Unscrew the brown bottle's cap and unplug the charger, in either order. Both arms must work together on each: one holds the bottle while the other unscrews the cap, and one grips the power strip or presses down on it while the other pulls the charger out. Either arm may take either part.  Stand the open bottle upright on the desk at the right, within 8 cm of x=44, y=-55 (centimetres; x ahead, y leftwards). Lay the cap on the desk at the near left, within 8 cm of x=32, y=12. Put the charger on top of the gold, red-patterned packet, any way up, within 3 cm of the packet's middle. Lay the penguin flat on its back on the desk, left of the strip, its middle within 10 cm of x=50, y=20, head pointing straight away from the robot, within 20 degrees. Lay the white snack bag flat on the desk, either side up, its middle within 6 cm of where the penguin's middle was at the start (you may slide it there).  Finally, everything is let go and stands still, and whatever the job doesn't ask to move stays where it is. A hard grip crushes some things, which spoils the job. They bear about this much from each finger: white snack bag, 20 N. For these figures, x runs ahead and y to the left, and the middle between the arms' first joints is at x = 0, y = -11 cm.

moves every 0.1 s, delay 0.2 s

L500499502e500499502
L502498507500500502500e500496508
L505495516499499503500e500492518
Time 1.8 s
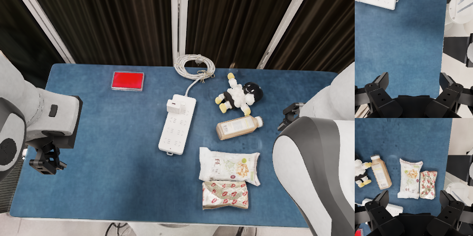C566 R564639290499600502500502400085e563556170 L440640291501600500497500400085e438556173

L509494525499498505500e501488530
L513493534499498506500e501486539
L518494539499498508500e503487544
L526495545500499508500e504488552
L533498550500499508500e506490559
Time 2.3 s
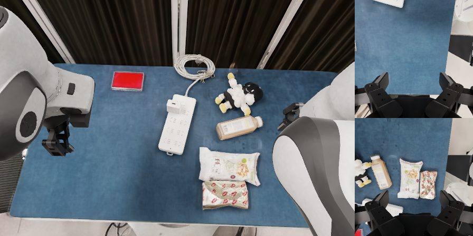C566 R564639290499600502500502400085e563556170 L444638301493600499499499400085e438552185

L541502554501498507500e507495563
L549508556501498506500e510500568
L558514556502499505500e513506571
L564519555502499503500e515513571
L570525551503498502500e517520570
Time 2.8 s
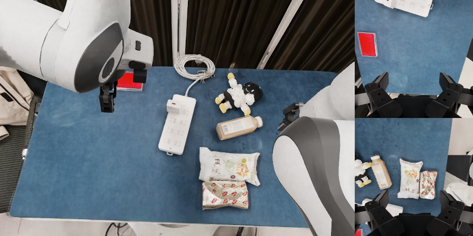C566 R564639290499600502500502400085e563556170 L465639327482598501501501400085e443550215

L574530547503497500500e519527569
L577535541503497498500e520533565
L577538535502496496500e522539560
L575541529501494496500e523544555
L571543523501493495500e523548549
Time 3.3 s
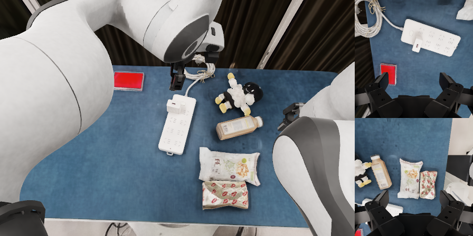C566 R564639290499600502500502400085e563556170 L504655350482598505505506400085e452562248

L565543518500492494500e522550542
L557542514500491494500e520549534
L550540511499490494500e520549528
L543539508499490495500e518546522
L535536506499491495500e516543517
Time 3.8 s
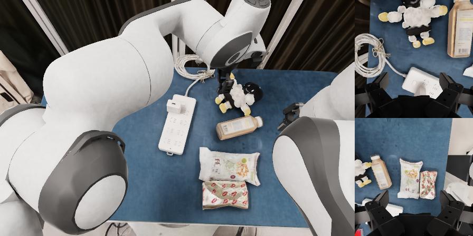C566 R564639290499600502500502400085e563556170 L535675358491600504518505402085e463583269

L527531505499492496500e513537512
L520525503498493497500e510530508
L513517503499494498500e508523505
L508510501499497499500e505514503
L503503501e501505501
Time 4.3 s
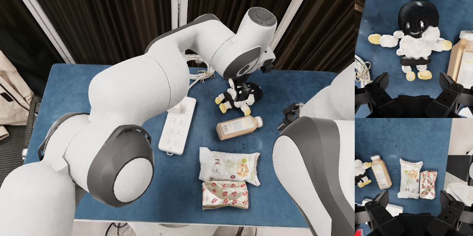C566 R564639290499600502500502400085e563556170 L553694360499600500535500406085e470603277

hold
hold
hold
hold
hold
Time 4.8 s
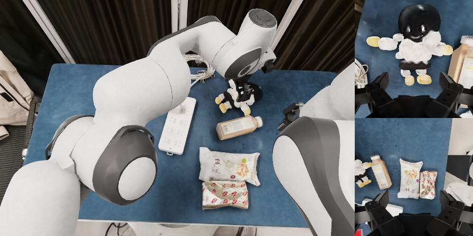C566 R564639290499600502500502400085e563556170 L554696360500600500536500407085e471606277

hold
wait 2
L501504500
L501507500
L502516500
L502522501
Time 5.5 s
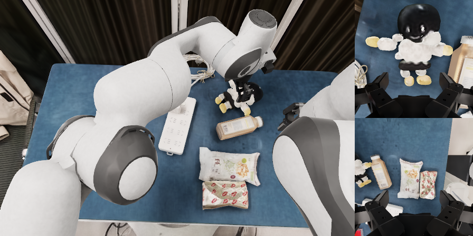C566 R564639290499600502500502400085e563556170 L554697360500600499536499407085e471607277

L502529501
L502531501
L501526501
L500522501
L500513502
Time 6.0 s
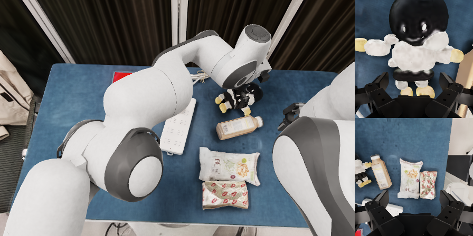C566 R564639290499600502500502400085e563556170 L555710360500600499536499407085e473614278

L500509501
L501503501501500500460
L501500501501500500460
L500500500501500500460
L500501499500500500460
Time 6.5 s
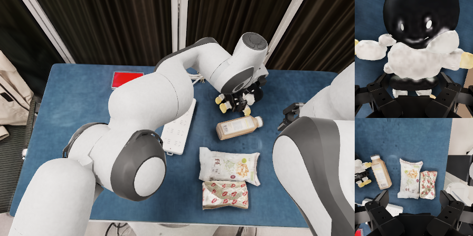C566 R564639290499600502500502400085e563556170 L555715360500600499536499407076e474617279

L499503499500500500460
L499503499500499500460
L499498499500499500460
L499494499
L499480499
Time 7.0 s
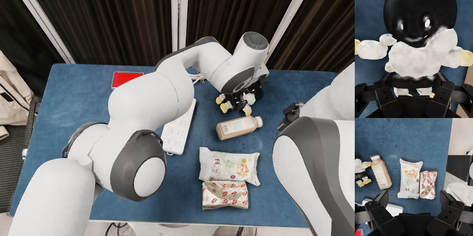C566 R564639290499600502500502400085e563556170 L555714360500600500536500407067e474616279

L499467500
L496459498500499500490
L492461496499497500490
L491471496499497500490
L485473495500495500490
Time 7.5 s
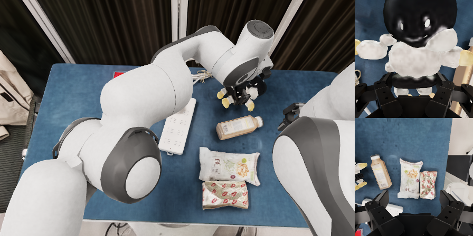C566 R564639290499600502500502400085e563556170 L554702360500600500537500407067e472609278

L480474492500493500490
L478476491500494499490
L475481491500494499490
L472487489500492499490
L470488488500492500490
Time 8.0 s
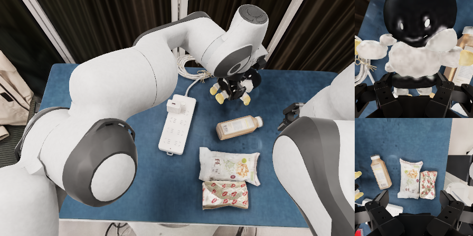C566 R564639290499600502500502400085e563556170 L545690358499600500547500412067e463595276

L467487489500492500490
L468490488500492500490
L469493487500492499490
L467494488501492499490
L467494488501492499490
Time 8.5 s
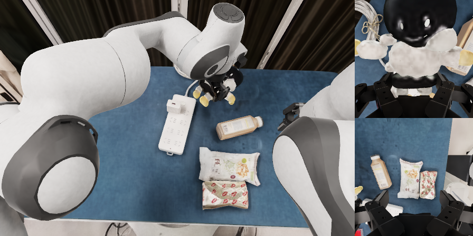C566 R564639290499600502500502400085e563556170 L528685353499600499560500420067e453581271

L467495487500492500490
L468496488500492500490
L467496489500492500490
L468497488501492499490
R501503503500500501489 L467498487501492499490
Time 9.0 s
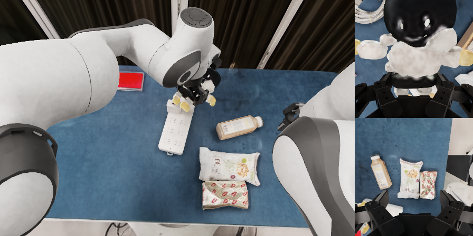C566 R564639290499600502500502400085e563556170 L511684348499600499571500430067e444571263

R501506506500499501489 L467499488501492499490
R501508509500499502492 L467499488500492500490
R501513516499498503500 L467500489500492500490
R502516521499497505500 L468501488500492500490
R503519524499497505500 L468501489501493500490
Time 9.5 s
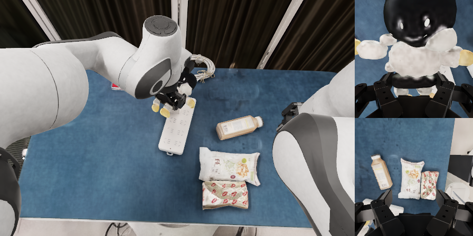C566 R565641291498600502501502400074e563555172 L495684343500600499580500440067e439564255

R503520524499497505500 L467502489501492500490
R502520524499496505500 L467502489501492499490
R503521525499496505500 L468503489500492499490
R503523526499497505500 L467504489500493500490
R502522525499497506500 L467505489500493500490
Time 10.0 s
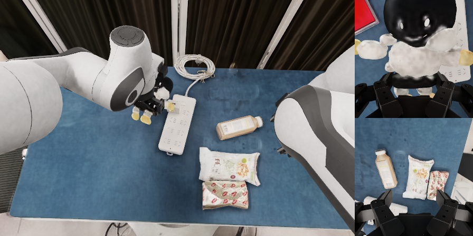C566 R566652303489599500507500400074e565550190 L476686337500600499589500454067e436559247

R501522524499497506500 L468505490501492500490
R502523524499497506500 L468506490501492500490
R501523524499496505500 L468507490501492500490
R501523523500497505500 L469508490501492500490
R500524523500497505500 L469510490501492500490
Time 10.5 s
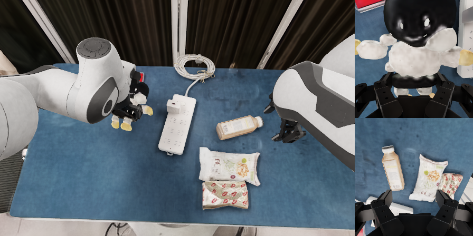C566 R568664315480598497513499401074e566549211 L459690332500600499595500468067e434557242

R499525521499497506500 L470512490500492500490
R499525521499497505500 L471513491500492500490
R499527520499496505500 L471516492501492500490
R497527518499496506500 L473519493501492500490
R497527517499497506500 L475521492501493501490
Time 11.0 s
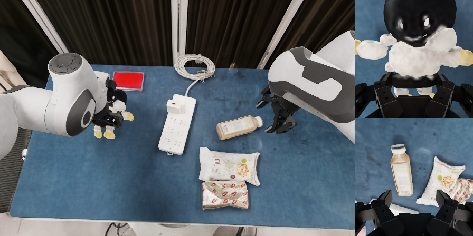C566 R568677325472596494519499402074e565553230 L443696327500600499598499482067e430556242

R496526514499497505500 L479520495500494501490
R494522509499497504500 L485518497500496500490
R494519506500498504500 L490515499501497500490
R496515506500499503500 L491512500501497500490
R498509505 L494507499
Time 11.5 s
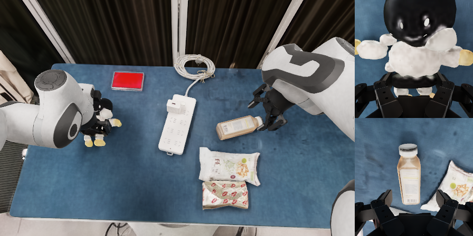C566 R566690331464593490524499403074e565559245 L432707324501600499600499494067e425560246

R498507503500499501500 L496506500
R498505502 L497505501501499501490
R498506501500499502500 L497507501
R498506502 L498507501
R498506502 L498506501
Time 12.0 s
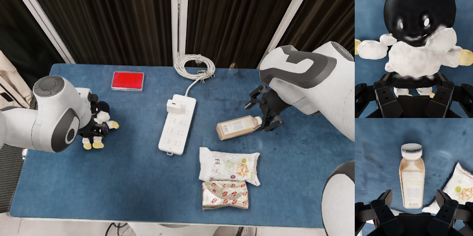C566 R565694332462592490526500403074e565562249 L429711323500600500600500497067e423562249

R499504501 L497504501
R499502501 L498503500
L499504500
L499503500
L499502500
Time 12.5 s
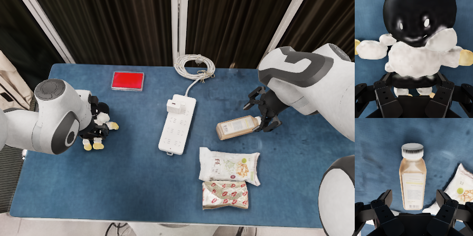C566 R564696332461592489526500404074e565562250 L429714323500600500600500497067e422563251

L499502500
L499502500
L499502500
L499502500
L499502500
L499502500
L499502500
L499502500
L499502500
L499502500
L499502500
R498503500 L499502500
R497506500 L499502500
R494513499 L499502500500499500518
R492517498 L499502500500499500518
R489523497 L499502500500500500518
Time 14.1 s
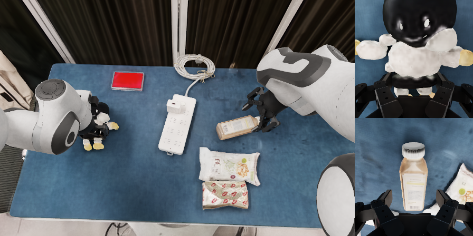C566 R563698332461591489526500404074e565563252 L429714323500600500600500497067e422563251

R488526497 L500500501500500500511
R489523498 L500491501
R492519498 L500483500
R496510499 L501470499
R498506499 L502464498
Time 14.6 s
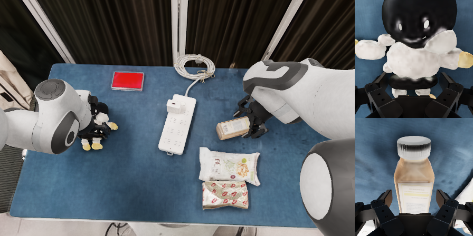C566 R558709331461591489526500404074e563567257 L428713324500600500600500498085e423563251

R499502500 L502471498
R499500500500500500460 L506473500
R500500500500500500460 L508472502
R500500500500500500460 L512465504500503500477
R500500500500500500460 L514464503499506500477
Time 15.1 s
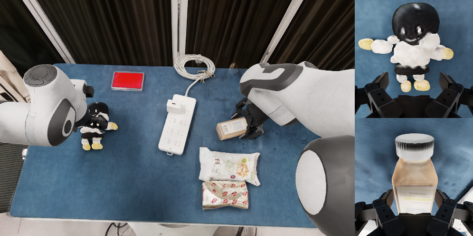C566 R557712331461591489526500404065e563569258 L430698324500600500600500498085e428556240

R500500500500500500460 L518470504499509499481
R500500499500500500460 L519471506499511499491
R500495499500500500460 L522472506500511500500
R500490499 L524473505500511500500
R500477499 L525475505500512499500
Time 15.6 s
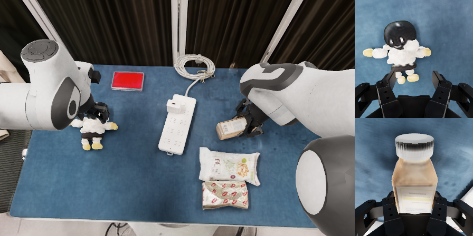C566 R557712331461591489526500403050e563568258 L438682328500600500599500483062e435552231

R500467499500499499490 L525476506499512499500
R499468497501497494490 L526477507499512500500
R498476496502495490490 L527478507499512500500
R497486496505493485490 L528479507500512500500
R499489498506492483490 L527480506500512499500
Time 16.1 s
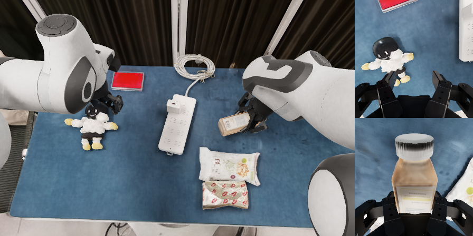C566 R557701331463592490528501404050e563563252 L450670331500600500593500463062e440551227

R500490497507492482490 L529481506499512499500
R499490497507492482490 L530482506499512500500
R499489499509492483490 L531483507499512500500
R499488499509492483490 L531485507500512500500
R498489500509493484490 L530486506500512500500
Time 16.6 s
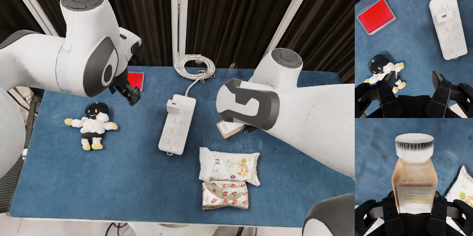C566 R555697331492600496543500410050e557558243 L464660335500600500582500443062e442551226

R498489500510493483490 L531486507500513500500
R496489501511492484490 L533487506499513500500
R495489501512492484490 L532488506499512500500
R495489502512492485490 L532490506499512500500
R494490503512492485490 L533490505500512500500
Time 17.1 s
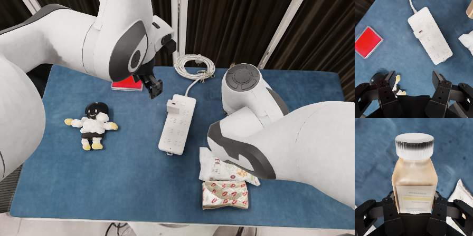C566 R553692331520597514556500417050e554555237 L481653338500600501567500426062e443552230

R493490503513492486490 L534491505500512500500
R492489504514492486490 L533492504499512501500
R490490505514491487490 L534494503499512501500
R490491505514492487490 L535494503499512500500
R488491506515492488490 L535496502500512500500
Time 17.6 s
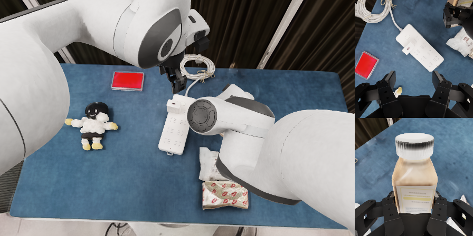C566 R548688332542582540570499428050e550555234 L500648340500600500547500412062e443555238

R487492507516491488490 L534497501500512500500
R484493508515491489490 L534500499500512500500
R486494508514493491490 L530502498499511500500
R489495506510495494490 L520501499500507501500
R489495506508496495490 L515502499500506500500
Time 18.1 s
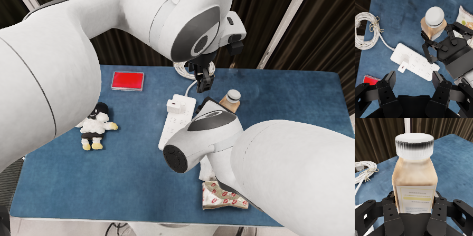C566 R542685335549559564580499440050e544556233 L518647340500600500526500403062e446559247

R490495507507497496490 L513502497500506500500
R488496507507497497490 L515503496500505500500
R490497505505497497490 L513502498500504500500
R494496504504498498490 L509501499500503500500
R495495504504499499490 L505501499
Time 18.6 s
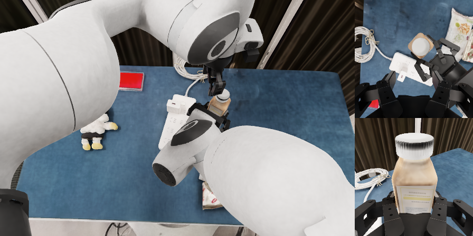C566 R536684338549547574584499445050e539558235 L526649339500600500516500401062e448562251

R494497504504499499490 L506501498500502500500
R494497504503499498490 L507501497500503500500
R493497505503498499490 L508501497500503500500
R494496504503499499490 L506502498500502500500
R497496503 L504501499
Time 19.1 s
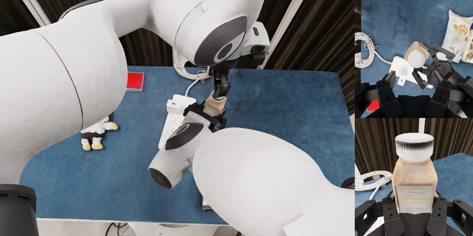C566 R533684339548543577585499447050e536559236 L530649338500600500511500401062e449563252

R498497502 L501500500
R499497501
R500497501
R500497501
R500497501
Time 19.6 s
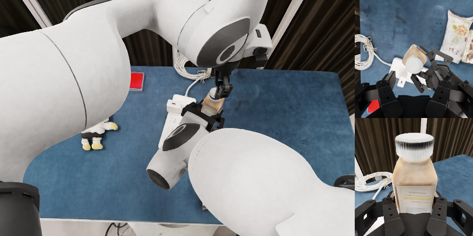C566 R532684340548541578585500448050e535560236 L531650338500600500510500401062e449563252

R500497501
hold
hold
hold
hold
hold
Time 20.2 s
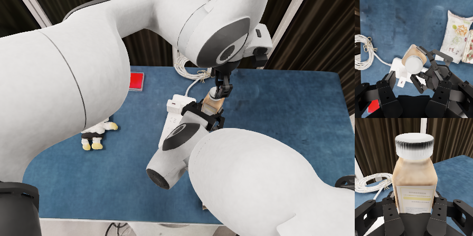C566 R532683340548540578585500447050e535560236 L531650338500600500510500400062e449563253

L502503500
L503506500
L505515501
L506521501
L505524501
L503523501
L500514501
L500509501
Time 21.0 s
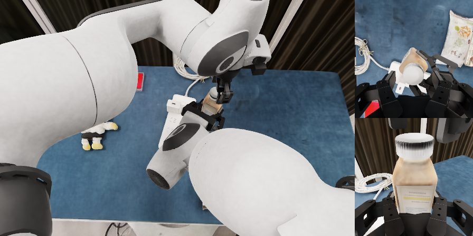C566 R532683340548540578585500447050e535559236 L533659338500600500510500400062e450566256

L500503501500500500460
L501501500500500500460
L501501500500500500460
L501500500500500500460
L500500500500500500462
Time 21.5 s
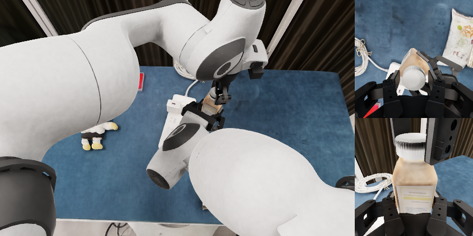C566 R532683340548540578585500447050e535559236 L533662338500600500510500400043e450567257

L500500501500500500463
L500500500500476500463
L500500500500452500463
L501499500500445501490
L501499499500445501490
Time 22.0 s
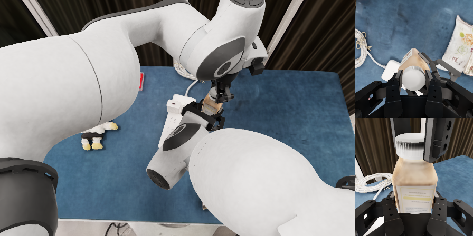C566 R532683340548540578585500448050e535559236 L533662338500600499534499406037e451567257

L501499499500445500490
L501499499501445500490
L501499498501445500490
L502500498500444500490
L502499498500444500490
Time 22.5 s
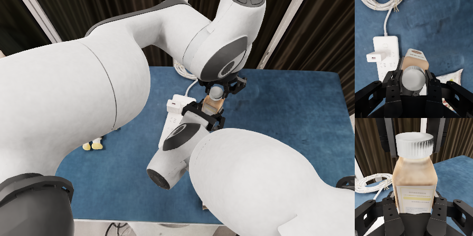C566 R532683340548540578585500447050e536559236 L532662339500600500598500480037e454565254

L502500499500444500490
R499499501 L502501499500443500490
L503502499500443499490
L503500499500467500490
L503498499501490500490
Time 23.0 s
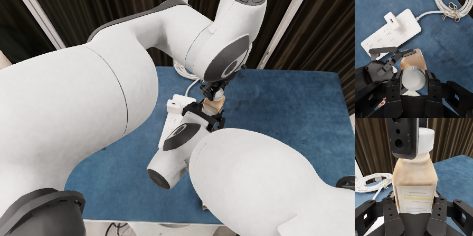C566 R532683340548541578585500447050e535559236 L532661339500600499567501574037e457564251

L503490499
L503483499
R499502499 L503481499
R501502499 L503485498
R505501500 L499495499
